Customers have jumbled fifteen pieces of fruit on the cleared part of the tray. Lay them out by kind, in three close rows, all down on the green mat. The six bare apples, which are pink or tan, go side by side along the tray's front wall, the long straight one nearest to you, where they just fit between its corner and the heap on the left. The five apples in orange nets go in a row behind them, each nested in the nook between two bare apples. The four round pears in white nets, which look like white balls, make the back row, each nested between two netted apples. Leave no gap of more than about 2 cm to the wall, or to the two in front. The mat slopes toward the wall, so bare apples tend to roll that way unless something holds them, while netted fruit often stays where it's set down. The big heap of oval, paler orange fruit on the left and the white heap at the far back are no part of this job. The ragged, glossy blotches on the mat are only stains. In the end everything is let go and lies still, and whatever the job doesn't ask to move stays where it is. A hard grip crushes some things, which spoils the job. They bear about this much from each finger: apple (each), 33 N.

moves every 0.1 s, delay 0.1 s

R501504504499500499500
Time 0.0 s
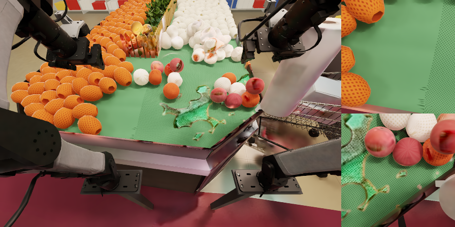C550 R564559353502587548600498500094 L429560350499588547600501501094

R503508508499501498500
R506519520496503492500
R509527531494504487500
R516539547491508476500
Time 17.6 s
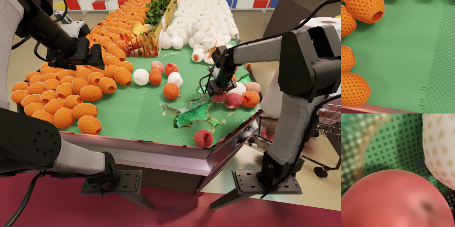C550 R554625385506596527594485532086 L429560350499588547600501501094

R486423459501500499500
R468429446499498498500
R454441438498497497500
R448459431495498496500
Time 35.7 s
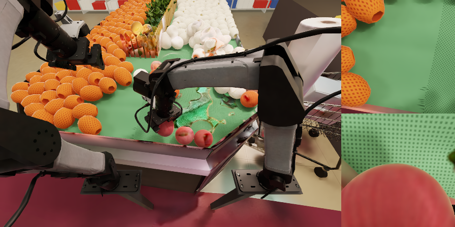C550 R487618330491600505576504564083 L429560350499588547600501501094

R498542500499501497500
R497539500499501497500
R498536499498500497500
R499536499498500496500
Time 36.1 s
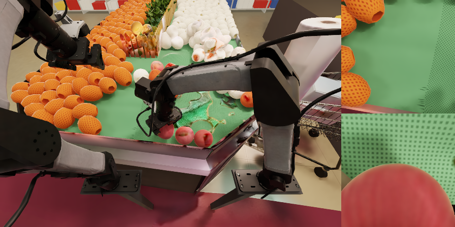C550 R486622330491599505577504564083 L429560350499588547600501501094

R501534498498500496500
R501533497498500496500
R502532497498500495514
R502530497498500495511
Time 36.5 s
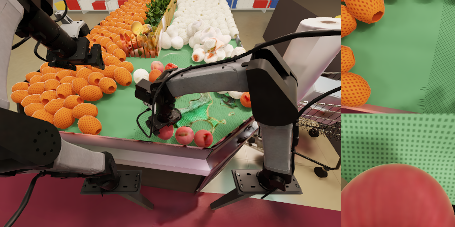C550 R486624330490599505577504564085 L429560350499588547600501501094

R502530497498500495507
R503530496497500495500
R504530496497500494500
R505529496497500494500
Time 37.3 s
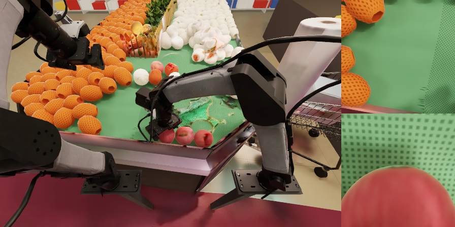C550 R486632329494600504577502564093 L429560350499588547600501501094

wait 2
R500491500
R500483500501500501500
R501464501
R502445501502500503500
R517433516503505502500
R535426530505510501500
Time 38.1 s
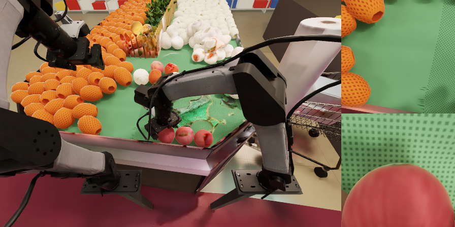C550 R486627330494600504577502564093 L429560350499588547600501501094

R555434547507516499500
R570445561509521496500
R576458565511524493500
R575465564512525492500
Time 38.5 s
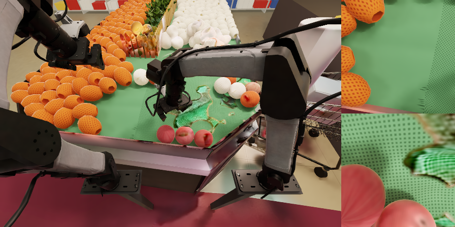C550 R498614344494599509587501549093 L429560350499588547600501501094

R573468564514526492500
R572467565515528493500
R572469567516529493500
R573472568516530492500
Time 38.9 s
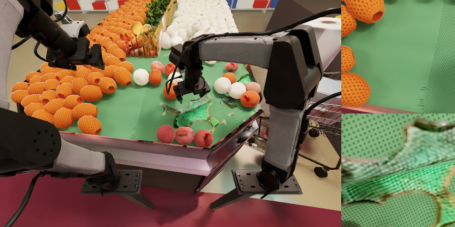C550 R519610365505598518597491523093 L429560350499588547600501501094

R573480568515530491500
R573489568513530489500
R574495567511530489500
R574495567511529490500
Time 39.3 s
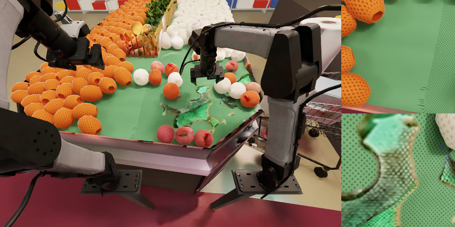C550 R538607387517595528598486491093 L429560350499588547600501501094

R574494563510526490500
R574495559509524491500
R566497547506519491500
R558500537504515492500
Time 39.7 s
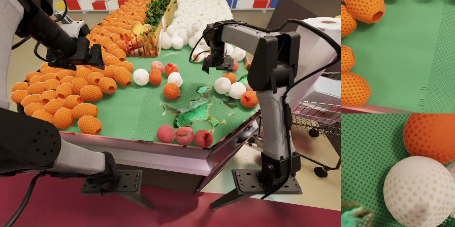C550 R558609410528590532592484463093 L429560350499588547600501501094

R543500520501511493500
R532500510500507494500
R523496501499505494500
R518493497499504495500
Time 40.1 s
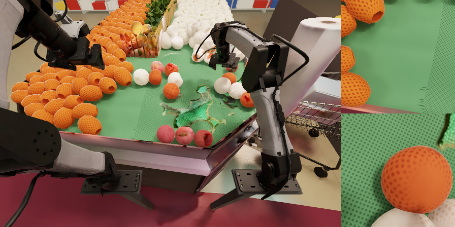C550 R567612419534589532587483454093 L429560350499588547600501501094

R516491498499503495500
R516492497499503495500
R516492497500503495500
R516494496499503495500
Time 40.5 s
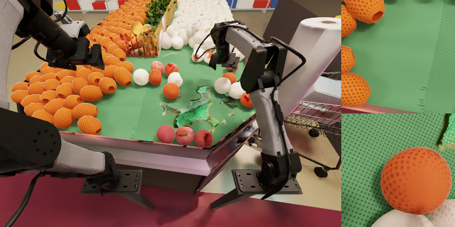C550 R568612420534589531587483454093 L429560350499588547600501501094

R514494497499503496500
R511495497499502497500
R506496499
hold
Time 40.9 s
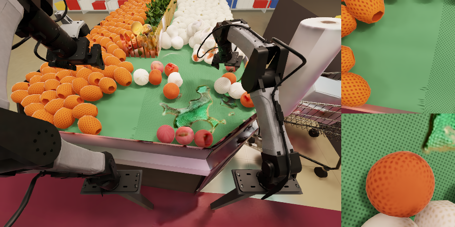C550 R571610419538587530585479452093 L429560350499588547600501501094

hold
R498500501
R498501501
R498500501
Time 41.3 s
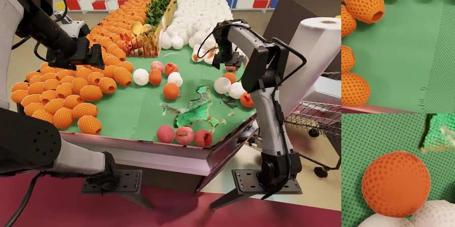C550 R572610419539587529585478452093 L429560350499588547600501501094

R498501501
R498501501
R498501501
R498501501
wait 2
R503509500
R506518499
R510529499
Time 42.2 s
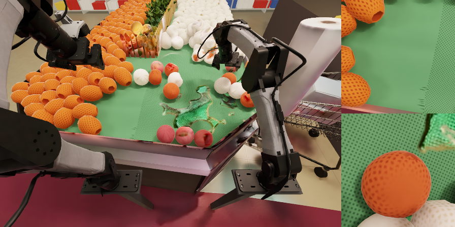C550 R572613418539588527585477452093 L429560350499588547600501501094

R513522505505500501500
R514509515511500502500
R513500521513499503500
R509493521513499503500
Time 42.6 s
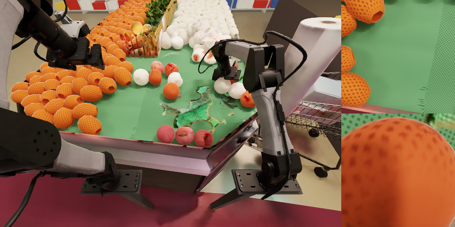C550 R576630415541589520584471453093 L429560350499588547600501501094

R509498518510499503500
R508501513507499503500
R507503510506499503500
R505503507504499503500
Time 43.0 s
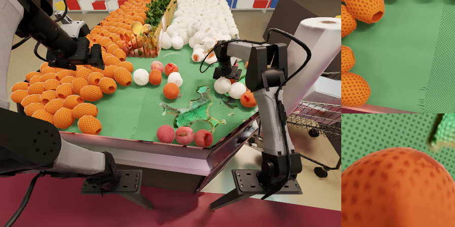C550 R578630419541587526584475452093 L429560350499588547600501501094

R501502504503498503500
R499501501501498502500
R498501501501498502500
R498501500501498503500
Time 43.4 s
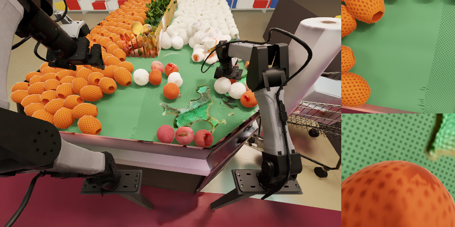C550 R579630420541587528584476451093 L429560350499588547600501501094

R498501500501498503500
R498500500
hold
R498501499
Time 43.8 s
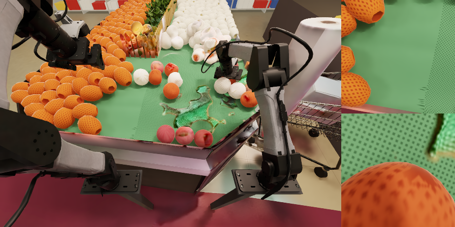C550 R579631420541587529584477451093 L429560350499588547600501501094

R498501499500499503495
R498501499500499502495
R498500499500500502492
R496500499500499502492
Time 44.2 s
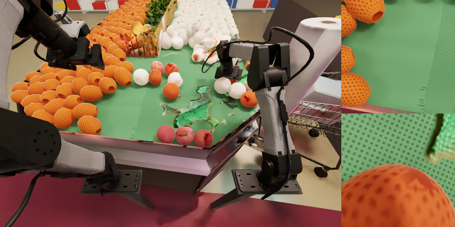C550 R580631420540587529584477452088 L429560350499588547600501501094

R496500498500499502492
R497500497499500501492
R498500496499500501492
R499500496498500500492
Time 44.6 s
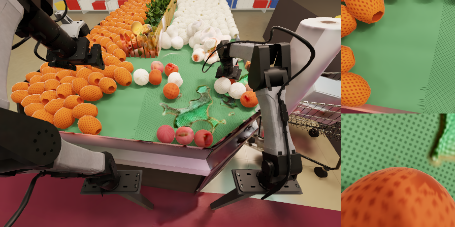C550 R580631421539587530585479452080 L429560350499588547600501501094

R500500496499500500495
R499500497499500500495
R499482499501500500506
R500464501504500500500
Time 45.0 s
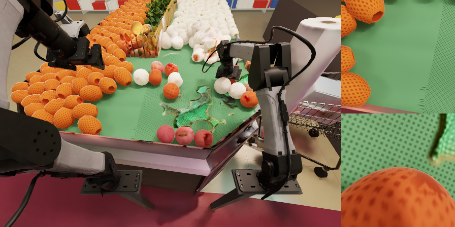C550 R580631421539587531585479452079 L429560350499588547600501501094

R499438500506500500500
R499413500508500500500
R497387496511498501500
R495365496517496501500
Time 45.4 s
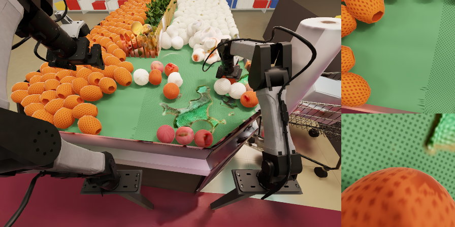C550 R579627418537589526586478453079 L429560350499588547600501501094

R485360483519494503500
R476365470518492503500
R461392452514489505500
R450421440509486506500
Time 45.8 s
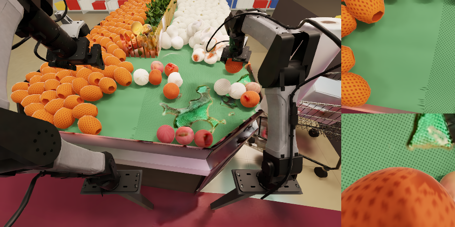C550 R574596411530589535589488455079 L429560350499588547600501501094

R444456431504485507500
R443477434503486508500
R444492439503487509500
R443497445505489511500
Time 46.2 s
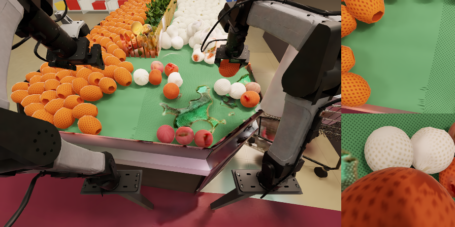C550 R557589385518593532596491472079 L429560350499588547600501501094

R442501452506490512500
R440505456506491514500
R440510459505492513500
R440516460504494512500
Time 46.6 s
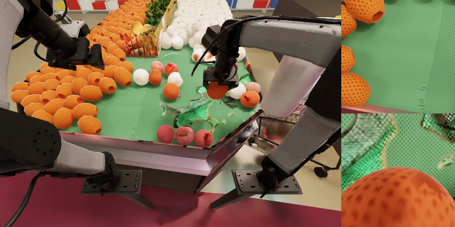C550 R541599360508597522599494487079 L429560350499588547600501501094

R447516469504496510500
R454514477504498509500
R466505494506501508500
R474501504507502506500
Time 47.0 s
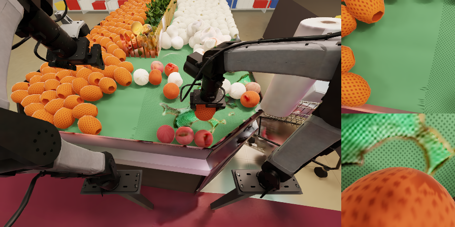C550 R528611343504599514600496495079 L429560350499588547600501501094

R481495512508502505500
R486494514508501504500
R488493514507501504500
R489493513507500503500
